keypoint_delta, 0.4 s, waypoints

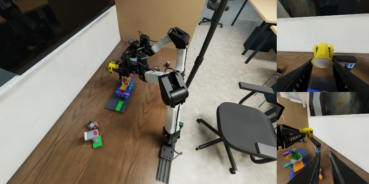R -102 532 775, -84 0 -54, -54 -9 84, 23. L -139 527 618, -96 13 24, 25 4 97, 46. Camera 782, 0 79 62, 100 0 0

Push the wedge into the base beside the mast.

R500500500502500496497499503 L496511499503506502502508511
